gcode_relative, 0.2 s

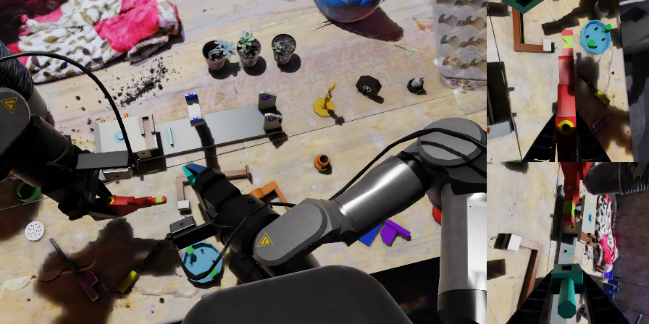R 375 40 99, 70 45 -56, 55 16 82, 34. L 342 200 107, -32 -33 -89, -95 9 31, 20. Camera 144 -7 841, 30 -6 -95, -21 -98 0

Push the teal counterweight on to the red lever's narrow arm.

T1 G91 G1 X1.8 Y19.1 Z1.2 A1.3 B-2.4 C0.9 S0.0
T2 G91 G1 X0.3 Y-0.6 Z-2.7 A1.8 B3.8 C7.1 S0.0
